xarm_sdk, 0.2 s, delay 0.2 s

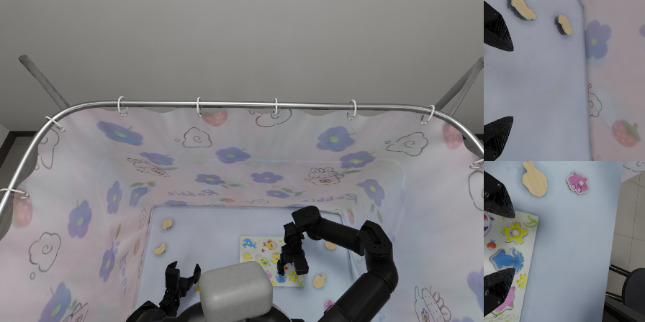R 208 -238 97, -46 -9 -88, -18 98 -1, 70. L 251 230 88, 76 -8 -64, -10 -99 0, 88. Camera 77 -24 1343, 49 1 -87, 1 -100 0
right.set_servo_cartesian([208.2, -238.2, 97.1, -179.5, -28.2, -170.1])
right.set_gripper_position(644)
left.set_servo_cartesian([250.9, 230.0, 87.6, 179.6, -50.2, -5.7])
left.set_gripper_position(807)

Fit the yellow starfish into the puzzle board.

finish()
